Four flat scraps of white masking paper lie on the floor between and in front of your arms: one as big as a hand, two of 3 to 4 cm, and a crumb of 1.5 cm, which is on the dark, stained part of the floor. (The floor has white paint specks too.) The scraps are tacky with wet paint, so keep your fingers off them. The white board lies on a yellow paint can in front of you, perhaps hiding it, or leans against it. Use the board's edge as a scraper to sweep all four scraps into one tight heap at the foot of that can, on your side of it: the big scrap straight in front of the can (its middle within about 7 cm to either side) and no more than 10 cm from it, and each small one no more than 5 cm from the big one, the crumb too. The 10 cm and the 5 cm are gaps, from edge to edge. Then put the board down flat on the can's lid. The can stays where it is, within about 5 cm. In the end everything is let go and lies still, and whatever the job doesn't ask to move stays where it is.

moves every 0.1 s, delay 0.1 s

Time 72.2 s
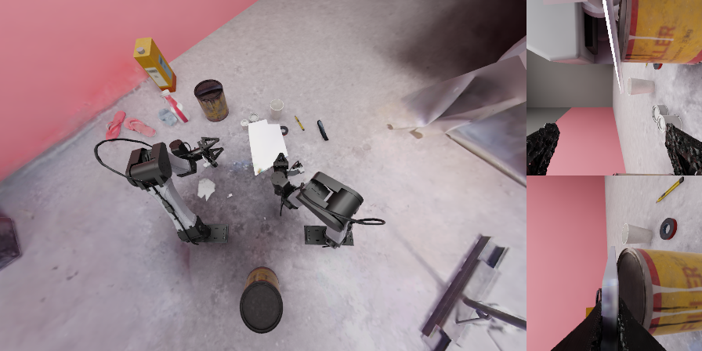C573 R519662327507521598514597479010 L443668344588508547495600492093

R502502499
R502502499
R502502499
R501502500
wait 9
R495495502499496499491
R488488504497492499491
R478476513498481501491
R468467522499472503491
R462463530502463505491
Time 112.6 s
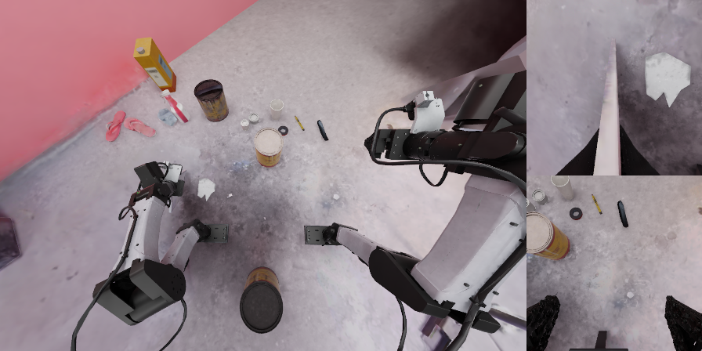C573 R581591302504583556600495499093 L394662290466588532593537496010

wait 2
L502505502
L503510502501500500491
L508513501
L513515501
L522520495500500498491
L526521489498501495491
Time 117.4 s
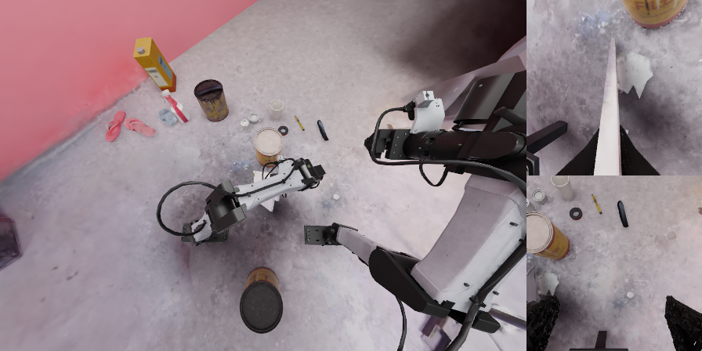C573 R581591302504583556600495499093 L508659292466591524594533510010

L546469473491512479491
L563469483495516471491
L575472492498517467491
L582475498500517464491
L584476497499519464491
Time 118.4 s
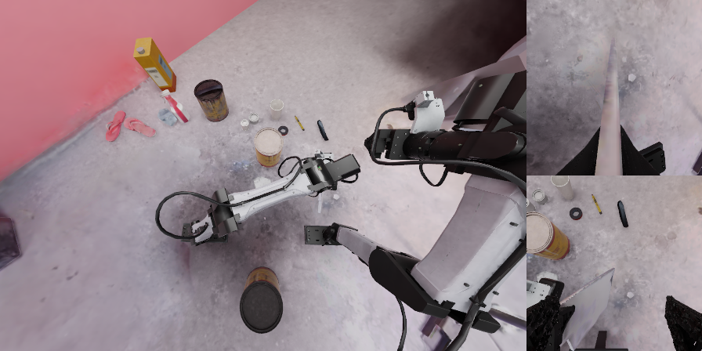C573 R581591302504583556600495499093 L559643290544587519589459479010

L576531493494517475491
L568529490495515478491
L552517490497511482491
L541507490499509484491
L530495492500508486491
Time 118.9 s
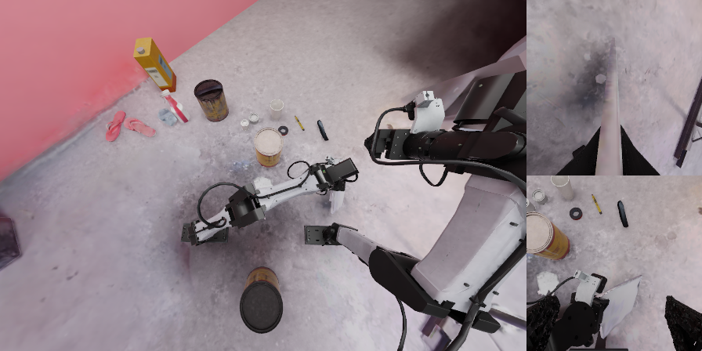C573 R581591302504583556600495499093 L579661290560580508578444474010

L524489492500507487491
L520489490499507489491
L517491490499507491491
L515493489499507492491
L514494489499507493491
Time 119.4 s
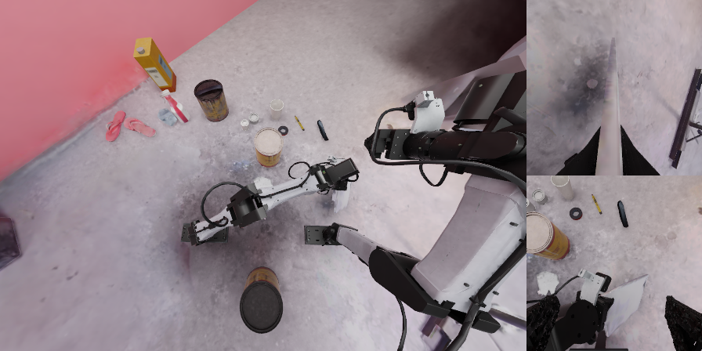C573 R581591302504583556600495499093 L582661291564576508575440473010

L513495490499506493491
L510497492499505495491
L506500495499503497491
L502503498
L499505501
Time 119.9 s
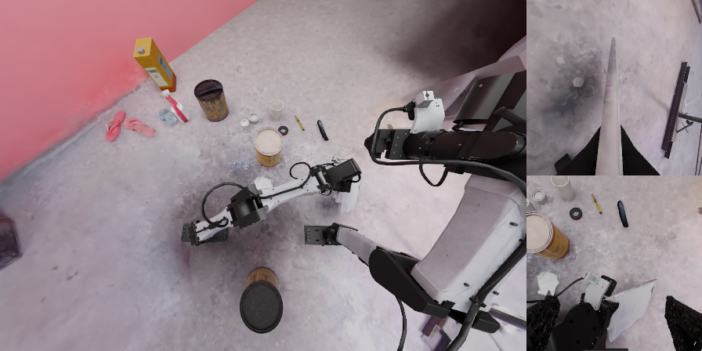C573 R581591302504583556600495499093 L586658288570571503569434469010

L498505501
L498504501
L498503501
L498502501
L498502501
L498503501
L498502501
L498502501
L498502501
L498502501
L498502501
L499502501
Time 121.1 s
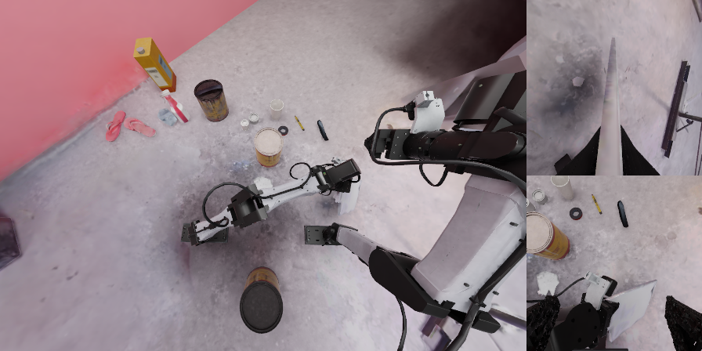C573 R581591302504583556600495499093 L586659288570571503569434469010

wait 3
L499503501
L499506500501499501491
L499508500
L500508501
L502506502501498500491
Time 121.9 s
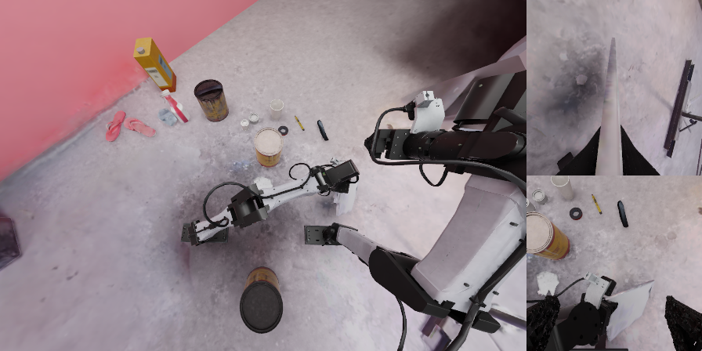C573 R581591302504583556600495499093 L585661287568573502570435470010

L504504502
L504505501502498499491
L504506501502498499491
L504505500502498499491
L504506500502498499491
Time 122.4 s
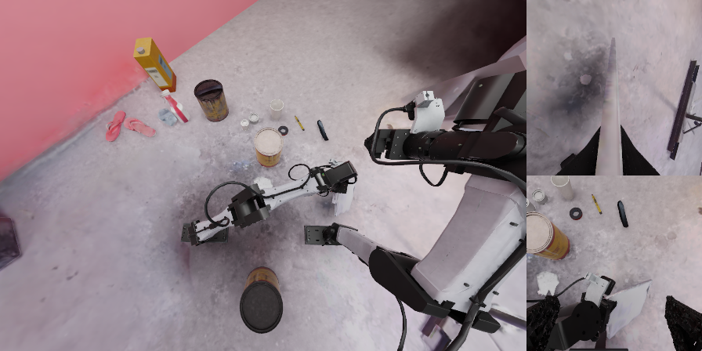C573 R581591302504583556600495499093 L584664288567574503571437470010

L504507499501498499491
L504506499
L504507499
L505507499502498499491
L505506498502497499491
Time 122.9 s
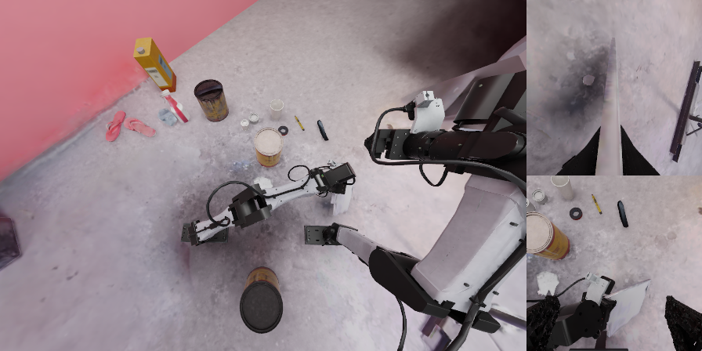C573 R581591302504583556600495499093 L584667288567575504572437470010

L505507498502497499491
L504507498501498499491
L504506500
L504507501501497499491
L504507500501497499491
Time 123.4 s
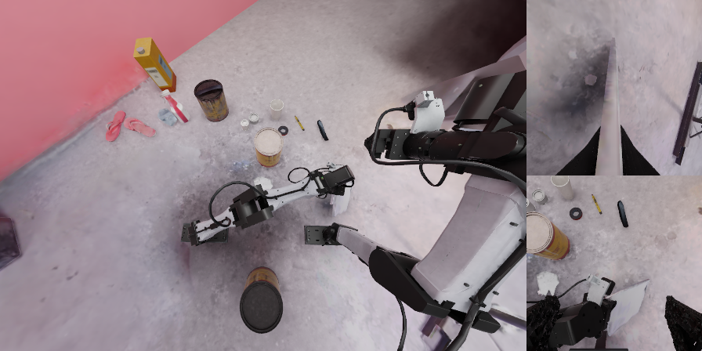C573 R581591302504583556600495499093 L584670287566575505573438471010

L503506500501497499491
L503507499
L503507499
L504506499
L504506500
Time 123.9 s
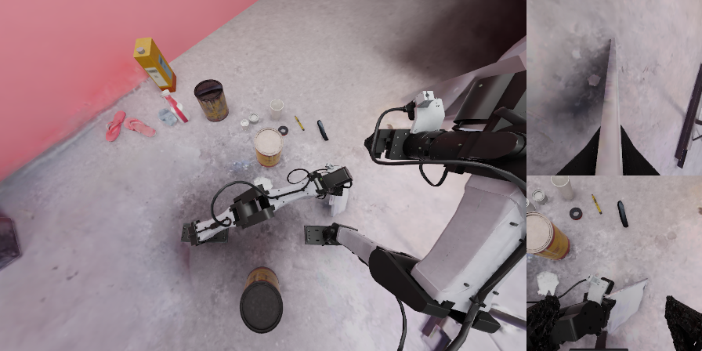C573 R581591302504583556600495499093 L584673287565575506574438472010

L504506500
L503507500
L502507500
L501508501
L500509501
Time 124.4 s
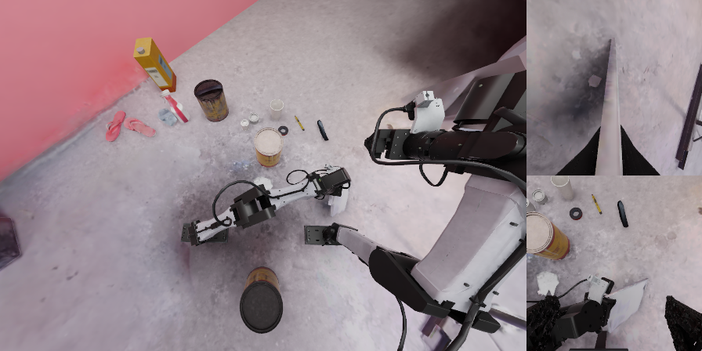C573 R581591302504583556600495499093 L584675287566574506573437472010

L499511500
L498513500
L500500500500500500491
L500500500
hold
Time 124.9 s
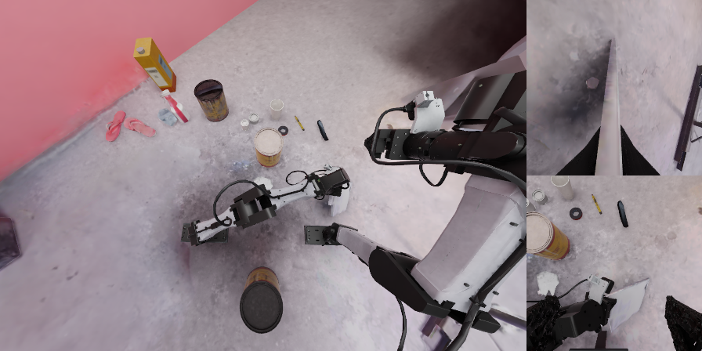C573 R581591302504583556600495499093 L585676287568573507572436472010

hold
L491507501500498505491
L483514503500497510491
L472519505500496515491
L461524505500496520491
L453519507501496524491
L446513510502496526491
L433512511503494531491
L421512511503493535491
L416513511502491534490
L413514509501489533490
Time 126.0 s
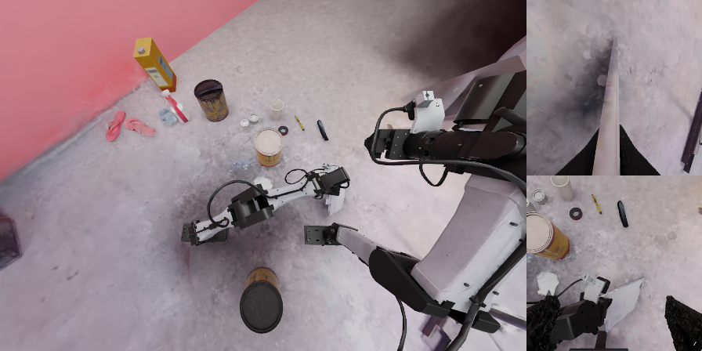C573 R581591302504583556600495499093 L579674288561579509577443472010

L414515509501489530490
L415516509501488528490
L413517509501488527490
L413518509501488527490
L412519508501488527490
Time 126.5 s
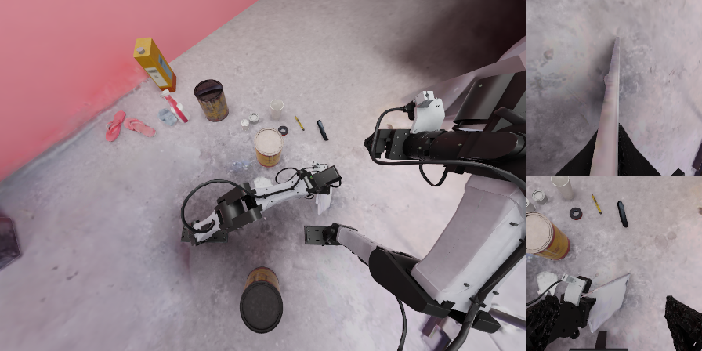C573 R581591302504583556600495499093 L565671289553584514584451477010

L411519507500488528490
L408520505500488528490
L406521504499488529490
L404521502499488529490
L404522500498488529490
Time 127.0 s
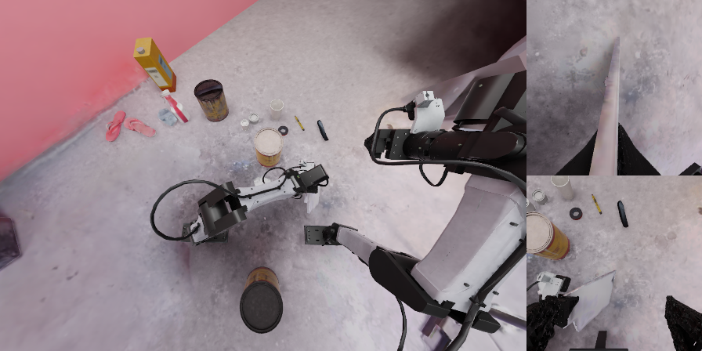C573 R581591302504583556600495499093 L550670291547587518588456483010

L402523498498488528490
L400524496497488527490
L398525495497488527490
L398526493496488527490
L399526491496488526490
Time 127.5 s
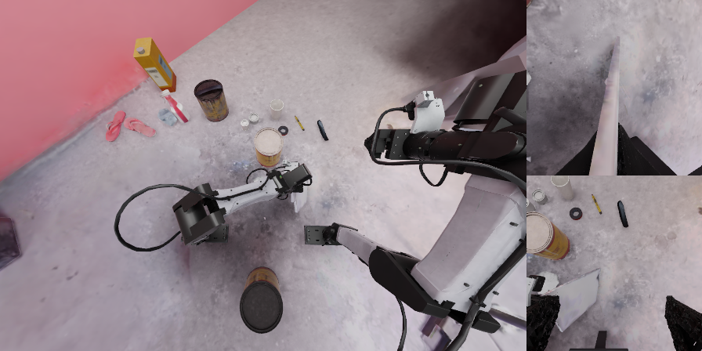C573 R581591302504583556600495499093 L533669291542588521591459490010

L400526489495488526490
L404524488495489523490
L410522487495489520490
L419518487495491516490
L430513487495492512490
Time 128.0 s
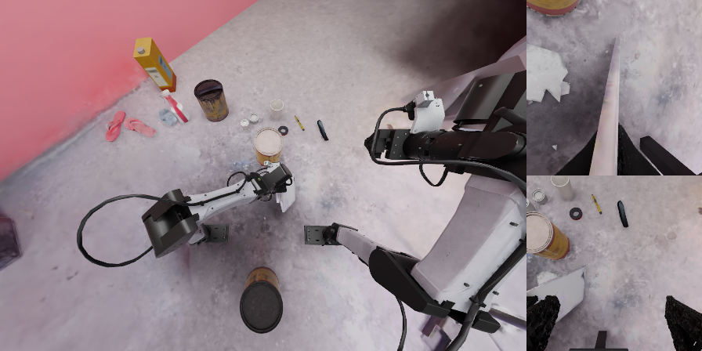C573 R581591302504583556600495499093 L515669291540588525591459498010

L440510489496493510490
L448507489497494508490
L456504491498496506490
L461503492499496505490
L465502492498497506490
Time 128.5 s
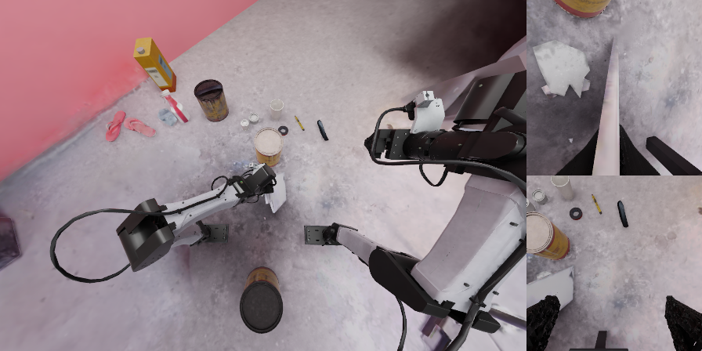C573 R581591302504583556600495499093 L502668291540588527590458505010

L469502491498498507491
L477491493498500507491
L482482493499502507491
L488473485499509507491
L495466478501516505491
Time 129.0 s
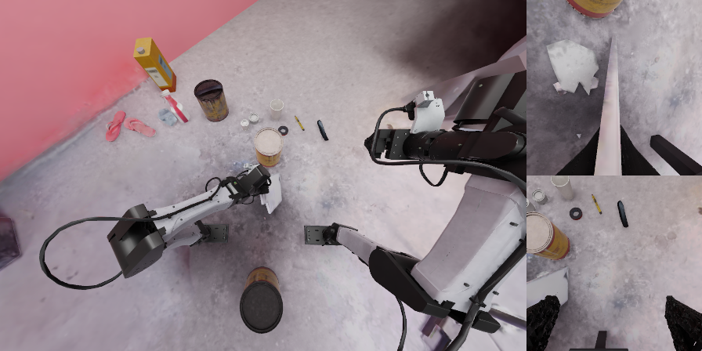C573 R581591302504583556600495499093 L498667289537589526592460505010

L501462472503524502491
L504461467503530500491
L504465464503535500491
L502470464502538500491
L499475466503539500491
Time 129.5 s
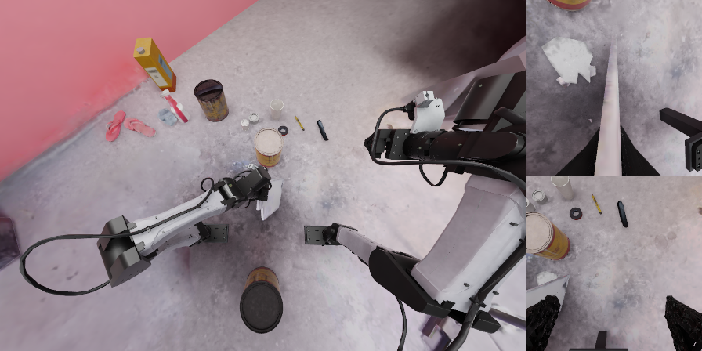C573 R581591302504583556600495499093 L499658281541590518590463478010

L497478469503539500491
L497481471503539499491
L497482472503540498491
L496483471502540498491
L495483469502540498491
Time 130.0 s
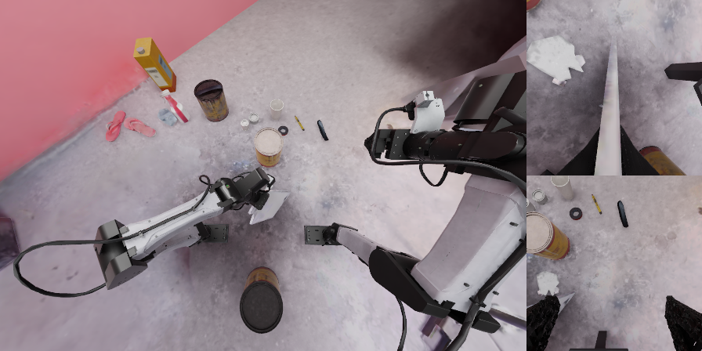C573 R581591302504583556600495499093 L499656273543590502573467440010

L494483467501540498491
L493485466500540498491
L492487465499541498491
L491490464499541499491
L489494464498541500491
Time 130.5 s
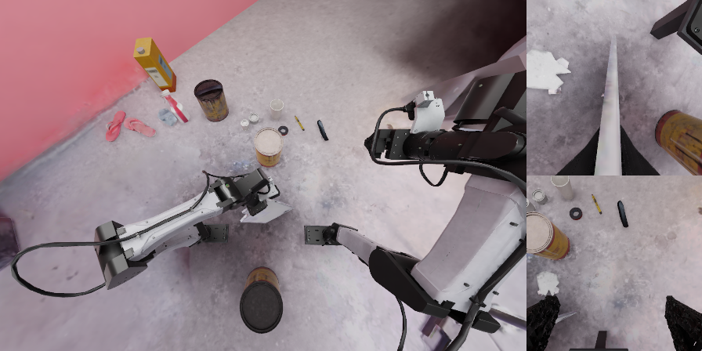C573 R581591302504583556600495499093 L498654266541590487538470413010

L488498464498541501491
L485502465497540502491
L483504465496538502491
L483505467495534502491
L483506468494529503491
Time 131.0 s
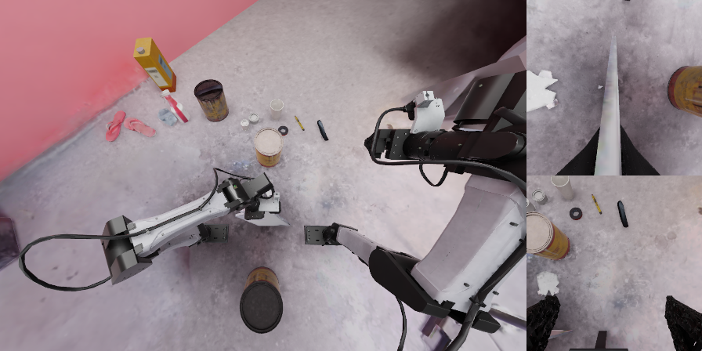C573 R581591302504583556600495499093 L497657258531591474496474403010

L483508471493522504491
L481511473492515505491
L481508476491509506491
L482505479491506505491
L486501481492504504491
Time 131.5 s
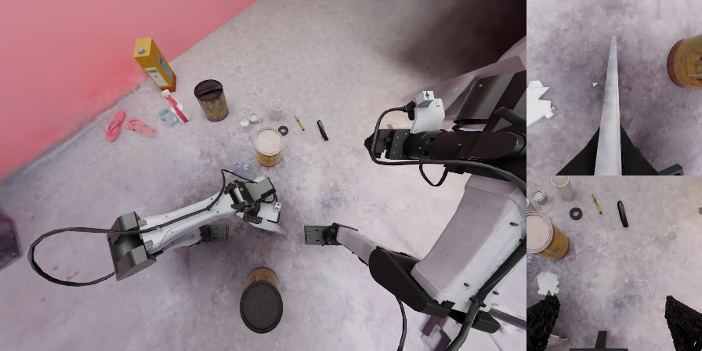C573 R581591302504583556600495499093 L495660254524592469476475406010

L487499482492503504491
L487499482492502504491
L487499482492502504491
L487499483492502504491
L487499487494501504491
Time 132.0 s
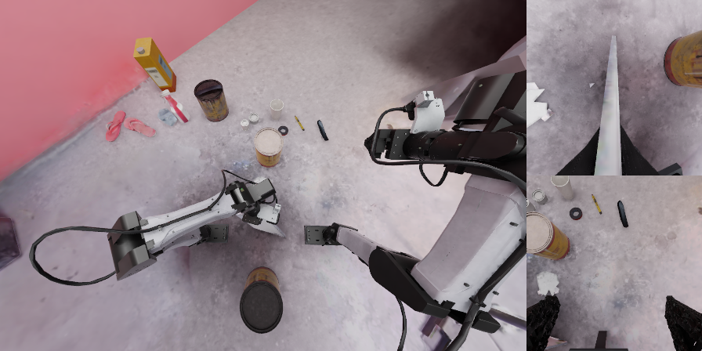C573 R581591302504583556600495499093 L495661253524591467474473407010

L490498491496501504491
L492498494498500503491
L496498497
L498498500
L500498501
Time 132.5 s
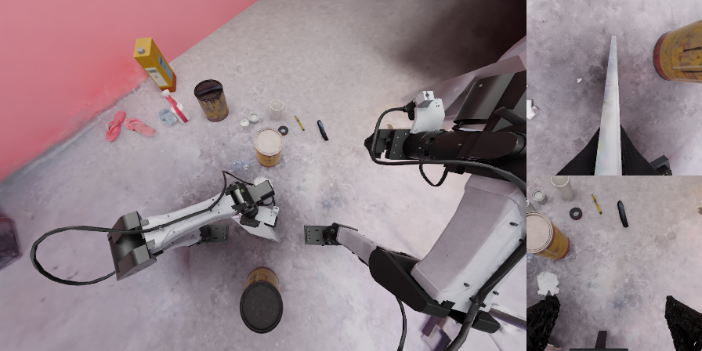C573 R581591302504583556600495499093 L492661250520590462475467409010

L500498501
L501498501
hold
hold
hold
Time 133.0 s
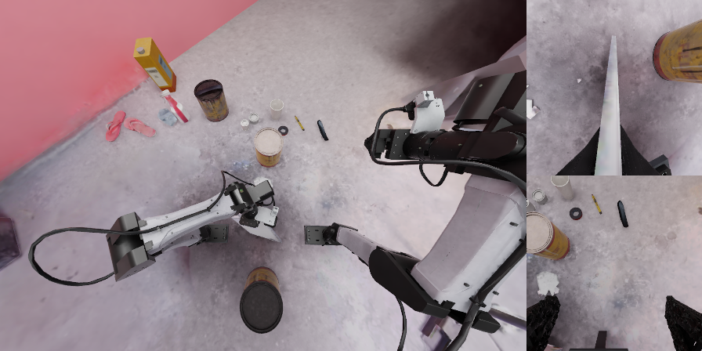C573 R581591302504583556600495499093 L492661249520590462474468409010

hold
L502506503500500499491
L504512504501501499491
L505515510
L508517517
L512514525502501497491
L516511532504500496491
L517508540508501496491
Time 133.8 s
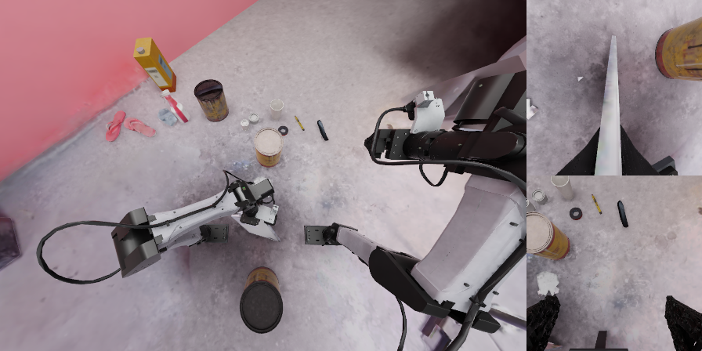C573 R581591302504583556600495499093 L492664252518590461475466409010

L520506546513501496491
L519507552517501496491
L517509555519501497491
L518509559519502497491
L520509565520502498491
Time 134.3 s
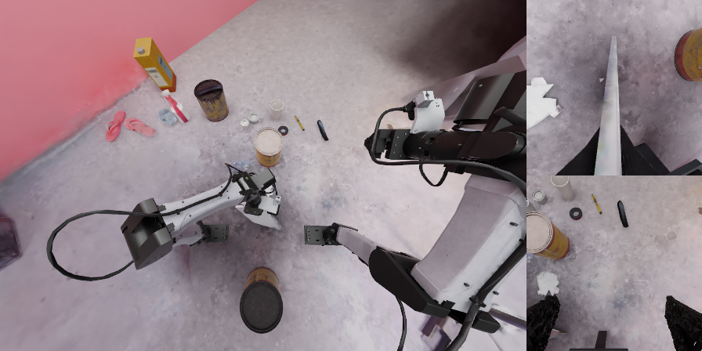C573 R581591302504583556600495499094 L495665262521592467474472407010

L518509565517501499491
L515508564515501500490
L511508562515498500490
L508508559514497501490
L505509557513493501490
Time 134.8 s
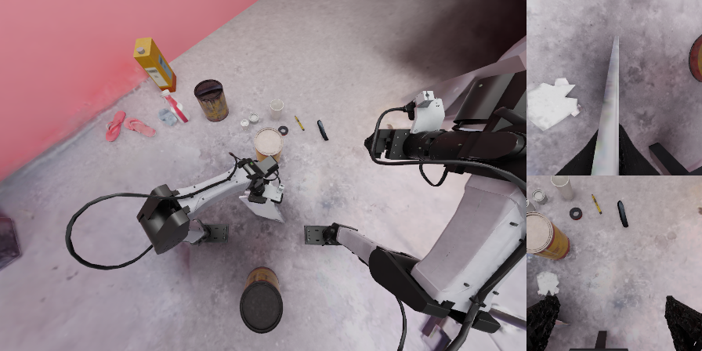C573 R581591302504583556600495499094 L499665273522592469476474406010

L503509557512491502490
L501510556511489502490
L500510556511489502490
L499509553509488502490
L499508550508488502490
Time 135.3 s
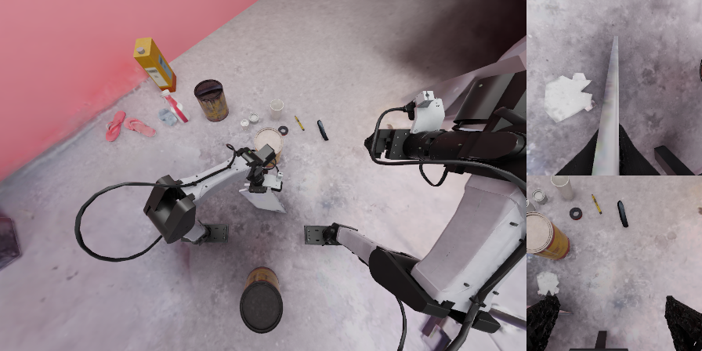C573 R581591302504583556600495499094 L499665284525592472485475404010

L499507545505488501490
L499506540503488500490
L498506536501489500491
L498505533499489500491
L497504529497489499491
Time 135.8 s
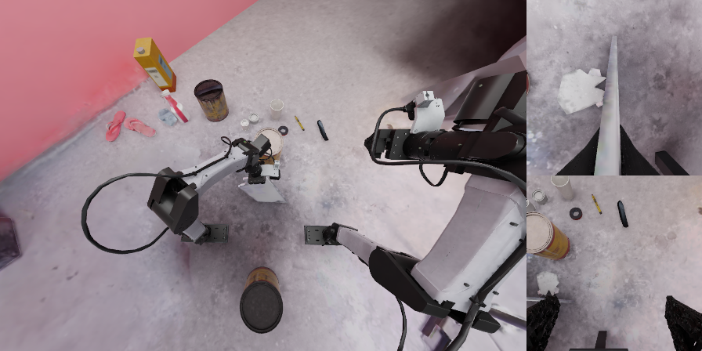C573 R581591302504583556600495499094 L498665294529592475498474403010

L496503525495489499491
L495502520494490499491
L496502517493491500491
L497499512494493500491
L498497508496494500491
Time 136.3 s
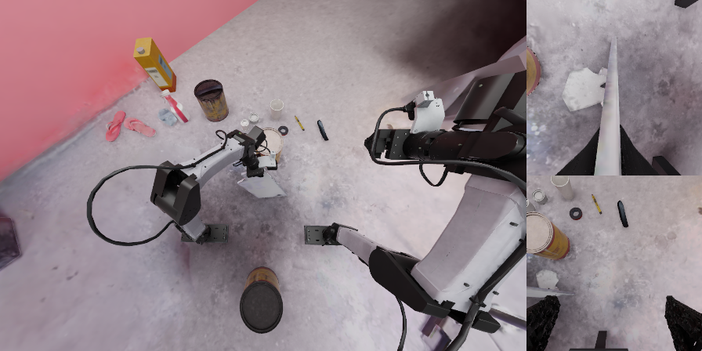C573 R581591302504583556600495499094 L496664301533591475508471405010

L501491500497496499491
L505486496497497498491
L508479502497493493491
L509473510498488489491
L512472517498483483491
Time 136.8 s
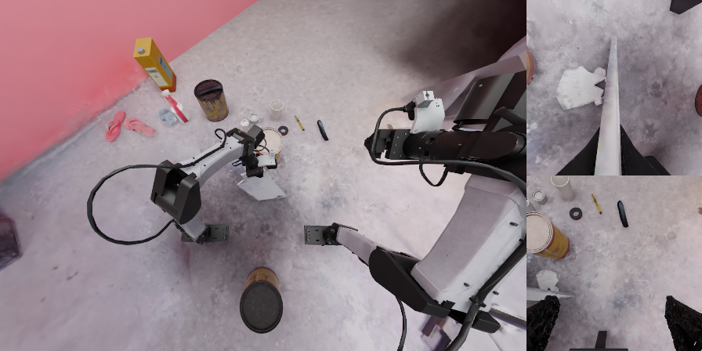C573 R581591302504583556600495499094 L496663300535589472513466407010

L513474522497479479491
L513477529496476475491
L513481531495475473491
L513482535493475472491
L514481539493475471491
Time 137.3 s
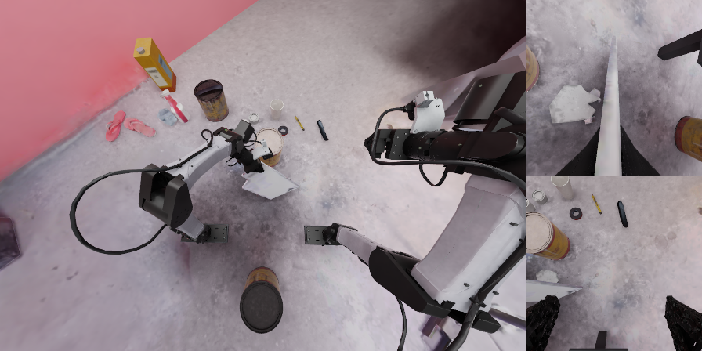C573 R581591302504583556600495499094 L497657305558578477529454416010

L513481543492476470491
L512482545491476470491
L509482548490478470491
L506483550489479469491
L501484552487480469491
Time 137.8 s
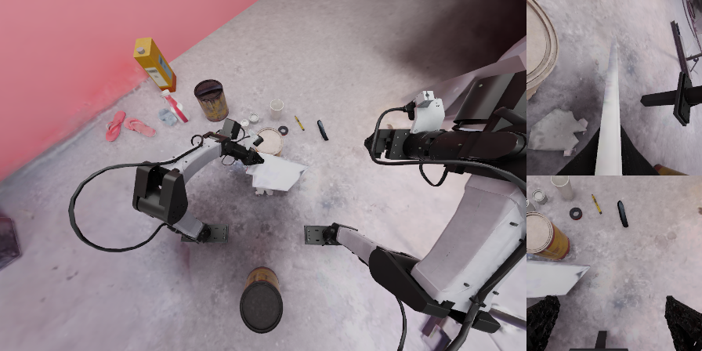C573 R581591302504583556600495499094 L497654317582556490538433436010

L496487552485481469491
L491484556485482470491
L487479559486482470491
L481477562487482471491
L476477563489482472491
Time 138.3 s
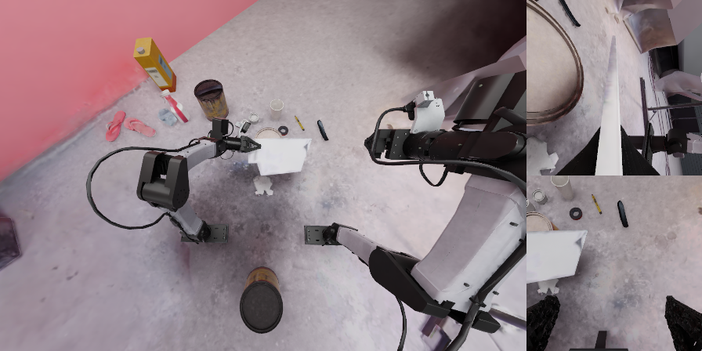C573 R581591302504583556600495499094 L493653335595529508530410468010

L469489554488483475491
L464500544488485477491
L464512529490487482491
L466520519492490486491
L474520510497493490491
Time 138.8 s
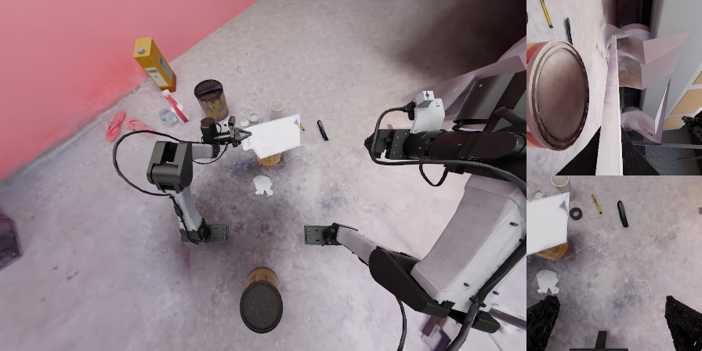C573 R581591302504583556600495499094 L482657351596510526510401500010

L481519507502495494491
L488510504507497496491
L492503504509498498491
L493498504510498499491
L493497505510498499491
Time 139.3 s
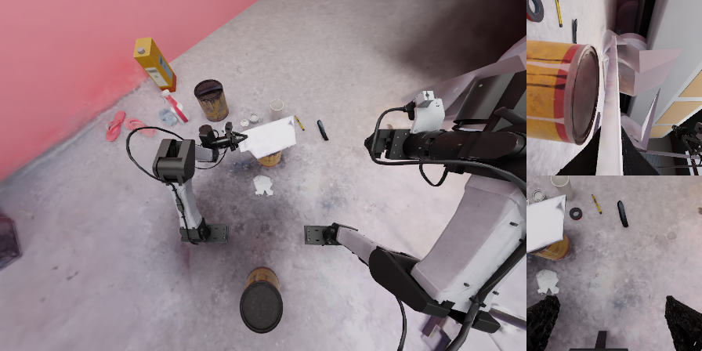C573 R581591302504583556600495499094 L477664352596506529504400509010

L493498505509497499491
L493499505509497500491
L494499504509497500491
L496498504508498500491
L498496503508498500491
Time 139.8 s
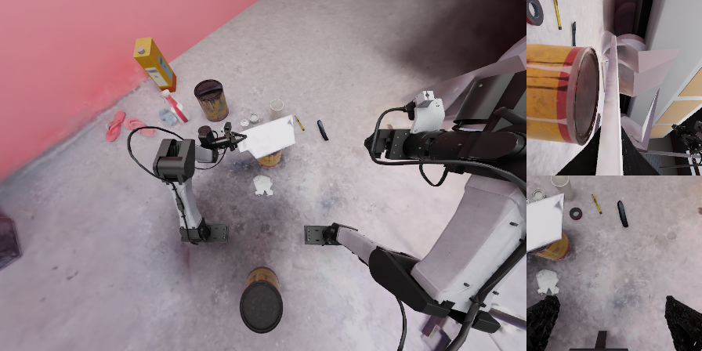C573 R581591302504583556600495499094 L476665353595505530503400507010

L499494503506499500491
L500494503505499500491
L500496503503499500491
L500498502
L500499502
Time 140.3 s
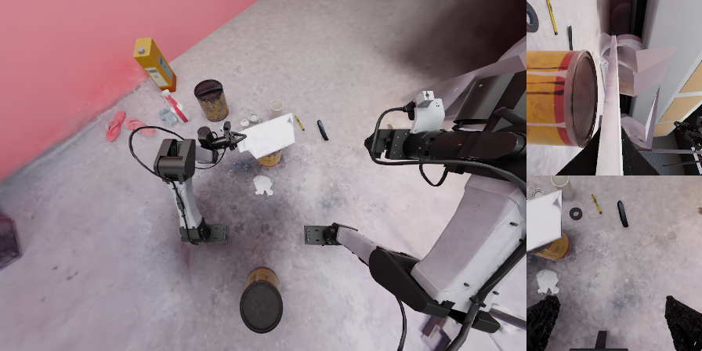C573 R581591302504583556600495499094 L476664353595503531503400501010

hold
hold
L499500502
hold
hold
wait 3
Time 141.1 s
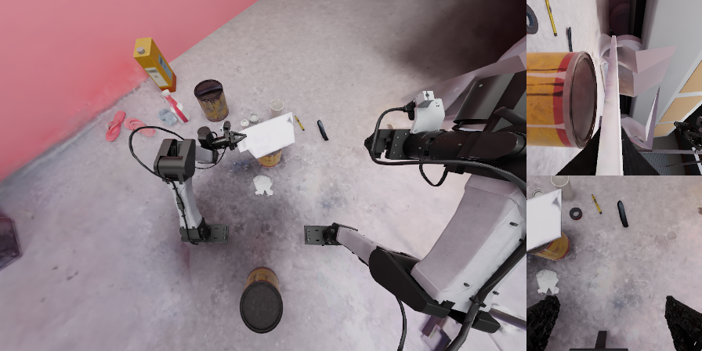C573 R581591302504583556600495499094 L476663353595503531503400500010

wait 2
L500506500
L500512500
L500518501
L500521501
L500517502
L500510504505500500491
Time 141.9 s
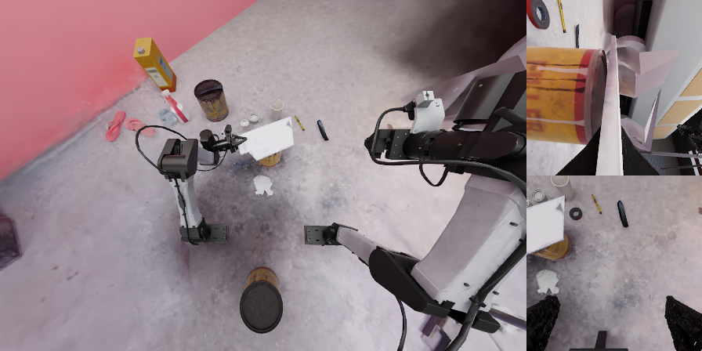C573 R581591302504583556600495499094 L476671352595505531503400506010

L500502504506500500491
L500500503505500500491
L500500502504500500491
L500500502503500500491
L500500502
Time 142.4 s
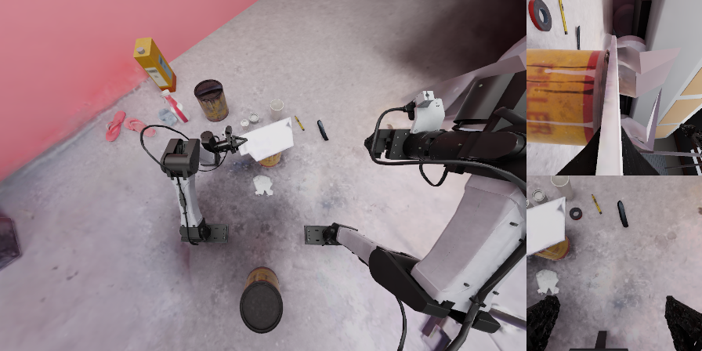C573 R581591302504583556600495499094 L476672353595504531503400503010

L500500502
L500499502
hold
hold
L500499501501500500540
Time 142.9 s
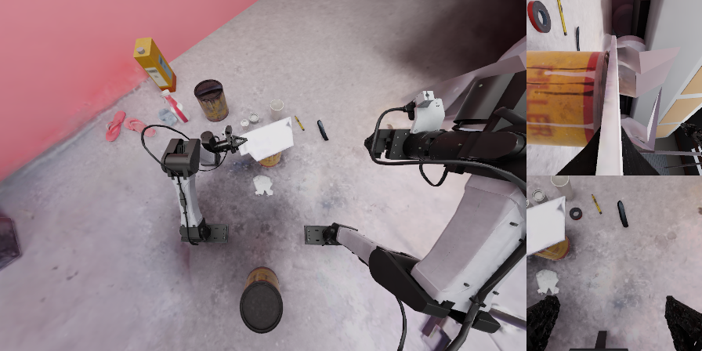C573 R581591302504583556600495499094 L476672353595503531503400502010

L500500501501500500540
L494500506500500500540
L489501510498500500540
L479502518497500501539
L472504522495501501521
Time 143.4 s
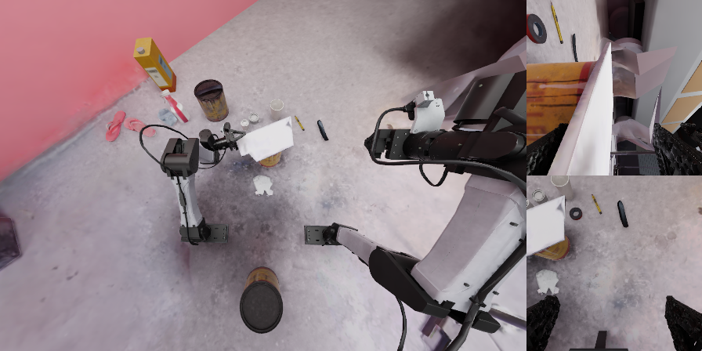C573 R581591302504583556600495499094 L473669357594501533503400496081

L467503521494502501505
L465503517493501500500
L463497509494499500500
L463493504496498500500
L469491500496498500500
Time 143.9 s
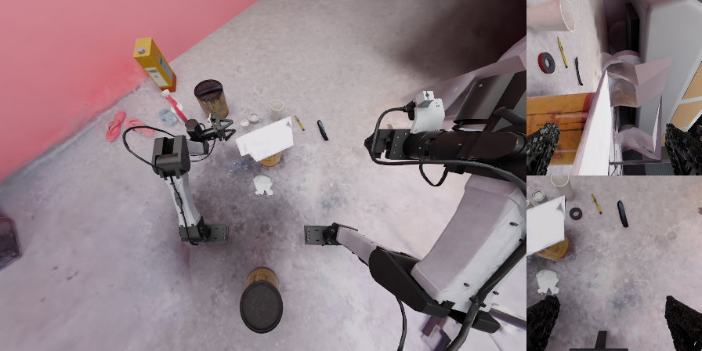C573 R581591302504583556600495499094 L457665369592501540505400492093

L475484500499498500500
L488484498
L498483497
L504483496500504500500
L505483496500504500500
